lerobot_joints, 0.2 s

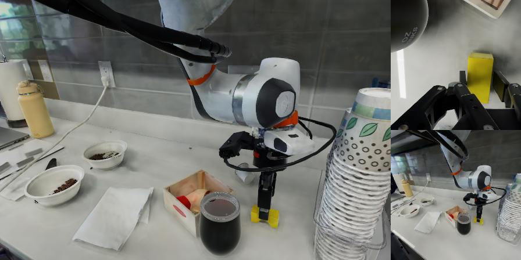R joints -27 28 6 -118 -13 137 67, 507 -216 33, -17 -4 -98, 97 18 -18, 35. Camera 68 -319 441, 76 51 -41, 54 -84 -4
{"j1.pos": -27.5, "j2.pos": 28.5, "j3.pos": 6.3, "j4.pos": -118.0, "j5.pos": -13.2, "j6.pos": 137.2, "j7.pos": 67.2, "grip.pos": 42}

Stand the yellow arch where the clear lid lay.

{"j1.pos": -28.5, "j2.pos": 25.3, "j3.pos": 7.4, "j4.pos": -118.4, "j5.pos": -11.2, "j6.pos": 132.8, "j7.pos": 64.8, "grip.pos": 52}
